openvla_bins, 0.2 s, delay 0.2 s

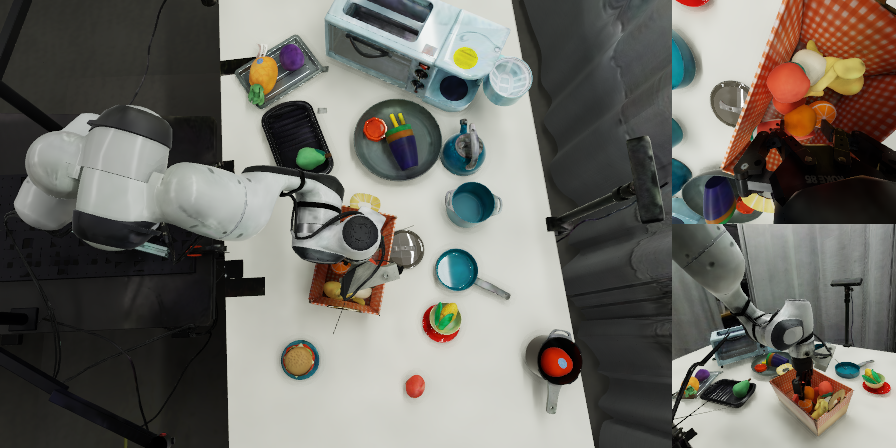R 44 80 1238, 0 19 98, -96 28 -5, 67. Camera 1285, 0 -23 -97

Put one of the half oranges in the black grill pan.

128 128 128 127 127 128 193
